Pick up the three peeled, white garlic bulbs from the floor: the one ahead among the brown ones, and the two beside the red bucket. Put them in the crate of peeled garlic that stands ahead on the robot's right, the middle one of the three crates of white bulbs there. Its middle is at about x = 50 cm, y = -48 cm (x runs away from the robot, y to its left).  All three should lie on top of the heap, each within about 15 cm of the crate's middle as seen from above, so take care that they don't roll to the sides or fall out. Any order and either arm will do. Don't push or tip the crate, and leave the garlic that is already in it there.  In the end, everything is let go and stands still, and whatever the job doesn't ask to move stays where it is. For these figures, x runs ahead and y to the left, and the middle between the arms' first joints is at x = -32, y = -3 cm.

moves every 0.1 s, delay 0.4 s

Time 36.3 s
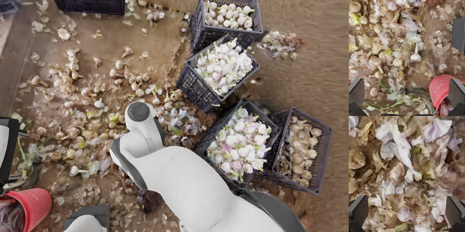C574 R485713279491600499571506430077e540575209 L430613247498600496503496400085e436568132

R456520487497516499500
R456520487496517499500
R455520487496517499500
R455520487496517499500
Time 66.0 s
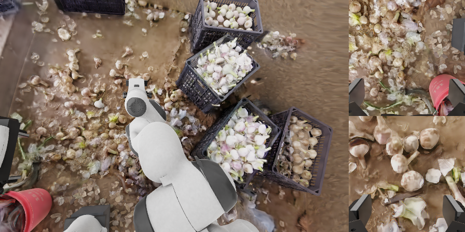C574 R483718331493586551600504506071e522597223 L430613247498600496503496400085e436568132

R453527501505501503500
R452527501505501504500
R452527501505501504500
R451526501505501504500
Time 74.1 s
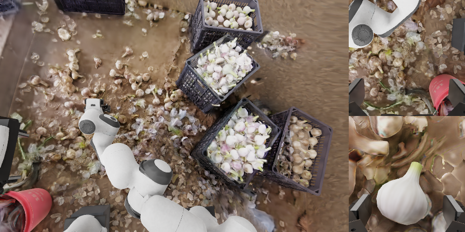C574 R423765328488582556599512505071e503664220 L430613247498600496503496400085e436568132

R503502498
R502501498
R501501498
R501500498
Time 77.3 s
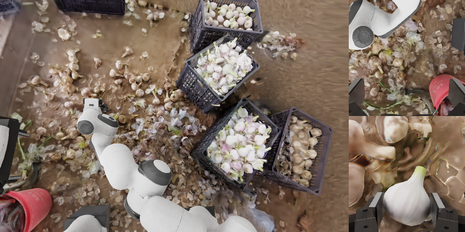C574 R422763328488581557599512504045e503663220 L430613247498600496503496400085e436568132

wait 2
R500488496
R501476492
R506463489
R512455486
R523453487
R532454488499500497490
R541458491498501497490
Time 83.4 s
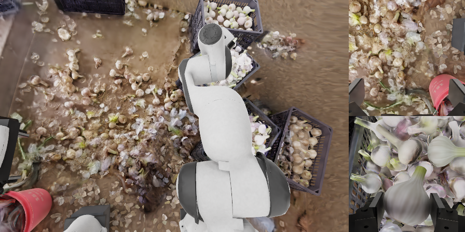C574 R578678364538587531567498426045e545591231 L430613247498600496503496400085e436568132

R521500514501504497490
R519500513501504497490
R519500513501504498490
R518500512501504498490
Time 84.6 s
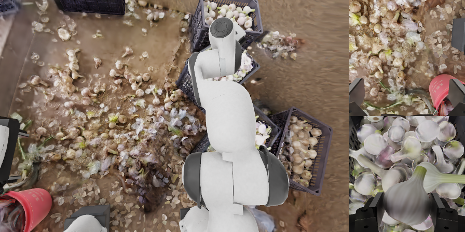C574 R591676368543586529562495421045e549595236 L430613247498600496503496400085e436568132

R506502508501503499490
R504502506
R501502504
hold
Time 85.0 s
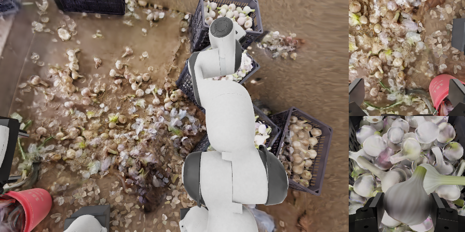C574 R592676369544585528561495421045e549596236 L430613247498600496503496400085e436568132

hold
R500498498
R500498498
R500498497
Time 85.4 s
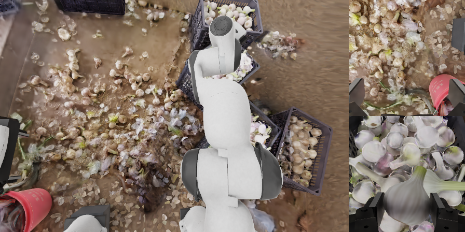C574 R594677370545585528560494420045e549599238 L430613247498600496503496400085e436568132

R499499497
R499499497
R499499497
R499499497
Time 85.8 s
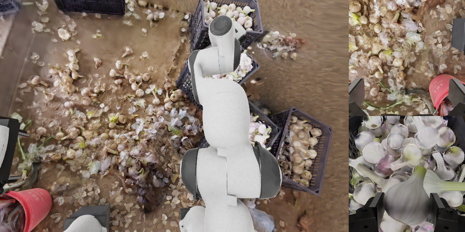C574 R594677371545585528559495420045e549600239 L430613247498600496503496400085e436568132

R499499497
R511504505
R522508512
R533513520
R540518528
R539527532
R534533533500496499490
R522529527500496499490
R510531522500496499490
R502529517500496499490
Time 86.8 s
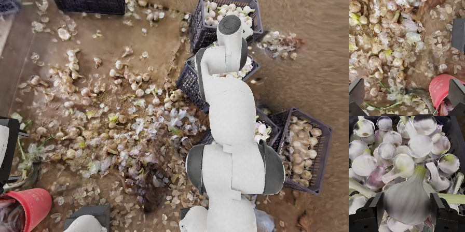C574 R602678373545585527557496418045e553602241 L430613247498600496503496400085e436568132

R498527515500496499490
R499524513500496499490
R501517512501496499490
R502515512501497499490
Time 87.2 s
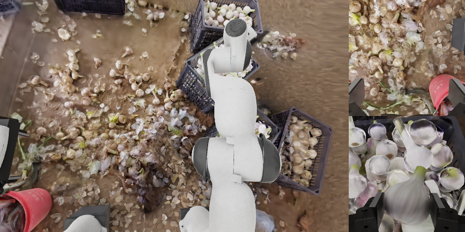C574 R611687377545585526557496418045e559611246 L430613247498600496503496400085e436568132

R502513511502497499490
R502513511502497500490
R501513511502497500490
R501514510502497500490
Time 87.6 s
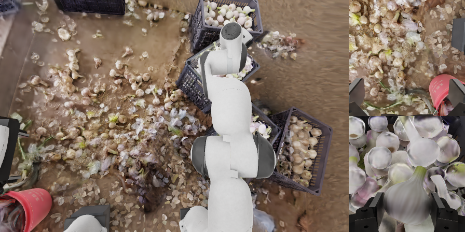C574 R610692378545586526557494418045e559615248 L430613247498600496503496400085e436568132

R501515511502497500490
R501515511502497500490
R501512510502497500490
R501509510502498500490
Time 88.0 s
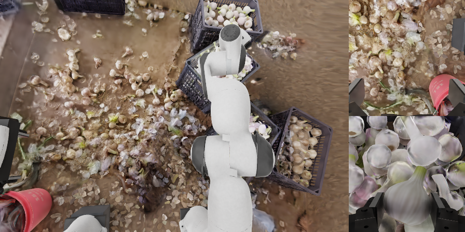C574 R610695378545586525558494418045e559616248 L430613247498600496503496400085e436568132

R501509509502498500490
R501508509502498500490
R501508509502498500490
R501508508
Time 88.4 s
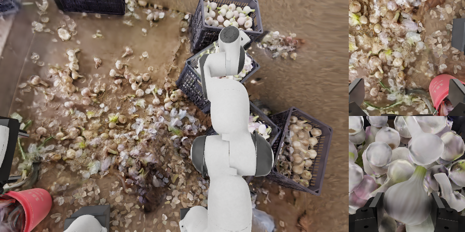C574 R610696378545586526558494419045e560617248 L430613247498600496503496400085e436568132

R501506507
R500503504
R500499502
R499497501
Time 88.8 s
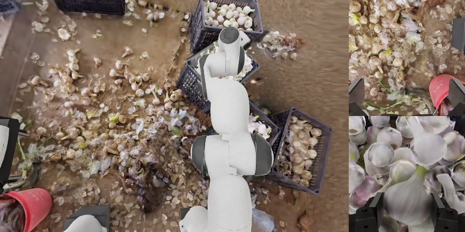C574 R610698379545585527558495419045e560618249 L430613247498600496503496400085e436568132

R499496500
R499496499
R500498498
R500499497
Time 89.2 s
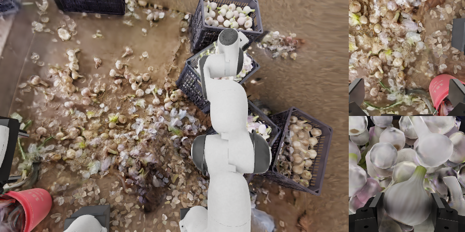C574 R611700381545585528559496419045e561621249 L430613247498600496503496400085e436568132

R501499497
R500499497
R500499497
R500499497
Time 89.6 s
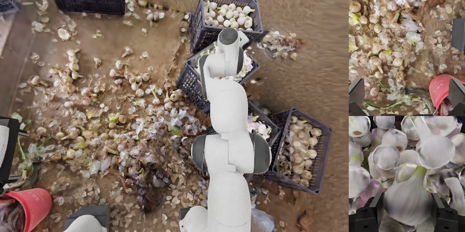C574 R611699381545585529559496420045e561621250 L430613247498600496503496400085e436568132

R500499497
R500499497499500500520
R500499497499500500520
R500499497499500500520
R500499497499500500515
R500500497
R500500497
R500501498
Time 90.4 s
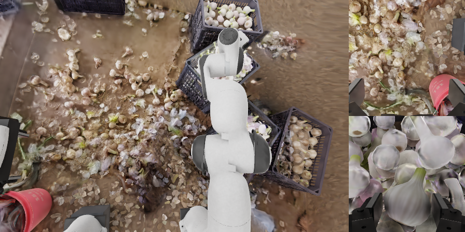C574 R611699381545585529560496420056e561621249 L430613247498600496503496400085e436568132

R499501498
hold
hold
hold
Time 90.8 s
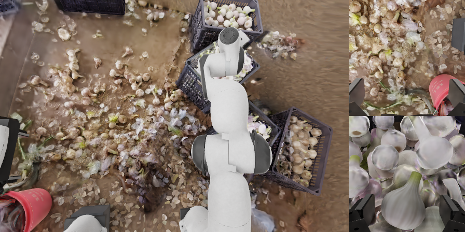C574 R611698381545585528560495420065e561621249 L430613247498600496503496400085e436568132

hold
R493490497
R489480493
R484469489
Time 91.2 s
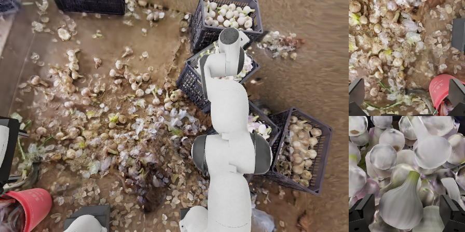C574 R611699380545585528560495420065e561620249 L430613247498600496503496400085e436568132

R482462485
R482458482
R484458479
R485459478499501497500
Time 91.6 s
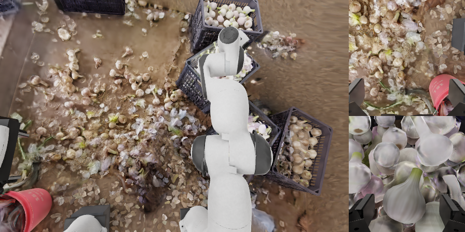C574 R609696380544585528560496420065e560618248 L430613247498600496503496400085e436568132

R486460478500501497500
R487461479500502497500
R487461479500502497500
R493472484500503496500
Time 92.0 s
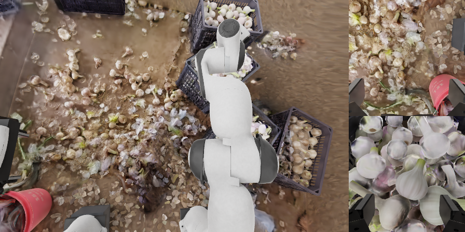C574 R601685377542586529561497421065e556608244 L430613247498600496503496400085e436568132

R500483490501503496500
R506493495501504496500
R510499499502504496500
R511500501502504496500
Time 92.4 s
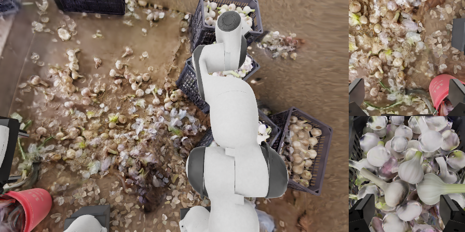C574 R594673372541587529562496422065e552599238 L430613247498600496503496400085e436568132

R510498503502504496500
R507497504502503497500
R504497505502502498500
R501498505
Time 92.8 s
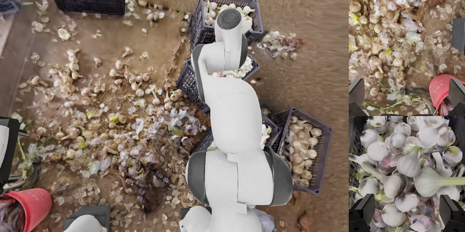C574 R593671369541587528562496422065e551595236 L430613247498600496503496400085e436568132

R500499505
R499500505
R500500505
R501500504
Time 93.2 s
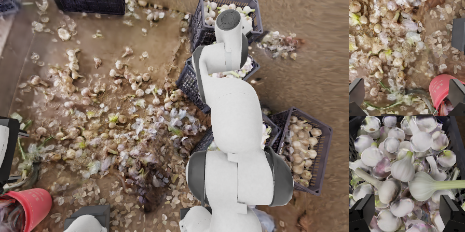C574 R595670369544586527560495420065e551595236 L430613247498600496503496400085e436568132

R501501504
R501501503
R501501503
R501501502
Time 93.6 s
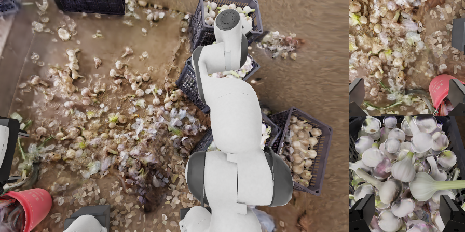C574 R595670369544585528559495420065e551595236 L430613247498600496503496400085e436568132

hold
hold
hold
hold
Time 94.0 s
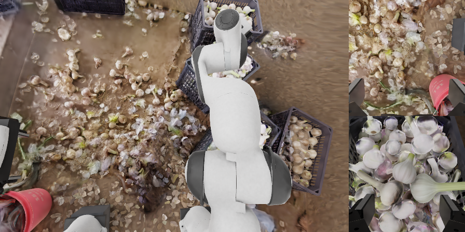C574 R595670370545585528559495420065e551596236 L430613247498600496503496400085e436568132

hold
hold
hold
hold
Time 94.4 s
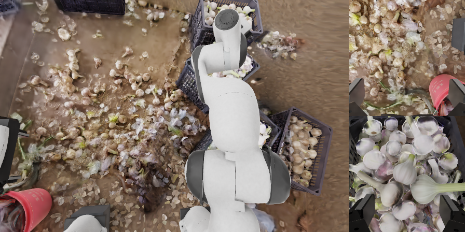C574 R595670370545585528559495420065e551596237 L430613247498600496503496400085e436568132

hold
hold
hold
hold
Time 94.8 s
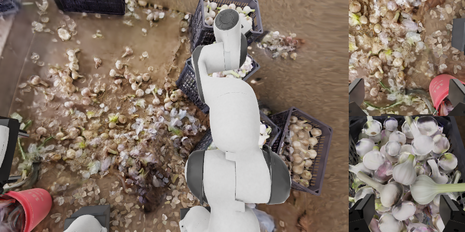C574 R595670370545585528559495420065e551596237 L430613247498600496503496400085e436568132

hold
hold
hold
hold
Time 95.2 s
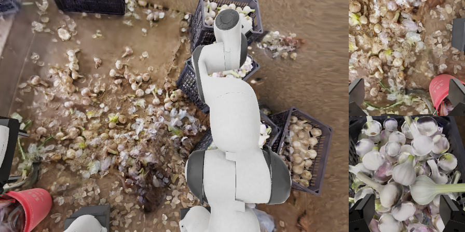C574 R595670370545585528559495420065e551596237 L430613247498600496503496400085e436568132

done
